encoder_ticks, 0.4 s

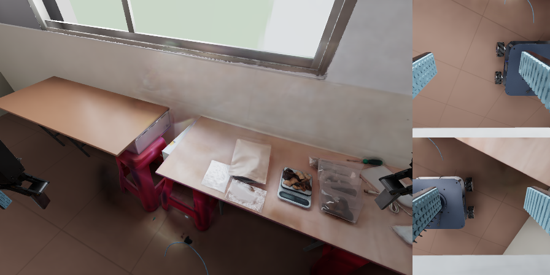R joints 29 4 -114 106 115 33, 329 -424 368, 0 3 -100, -2 -100 -3, 84. L joints -22 6 -110 80 -111 152, 363 445 315, -3 1 -100, 1 -100 -1, 84. Torso joints 135. Base. Camera 107 4 764, 75 -1 -66, -1 -100 0
2383,2092,753,3258,3359,2419,84,1799,2116,795,2957,782,3774,84,135,0,0,2048

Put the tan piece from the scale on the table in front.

2383,2092,753,3258,3359,2419,84,1799,2116,795,2957,782,3774,84,135,19,0,2071
